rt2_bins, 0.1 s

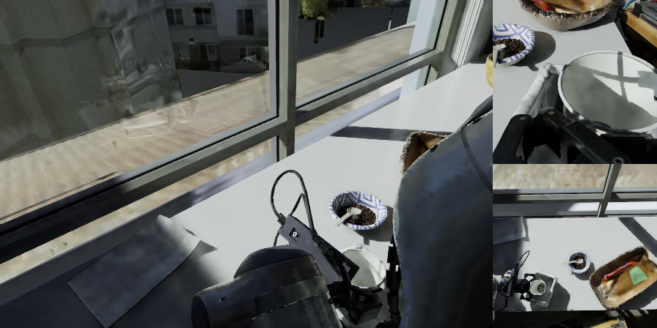R 412 127 112, -34 -84 -43, -93 36 4, 81. Camera 333 551 649, 51 -65 -56, -81 -58 -6

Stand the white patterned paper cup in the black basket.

0 127 128 128 127 129 128 17
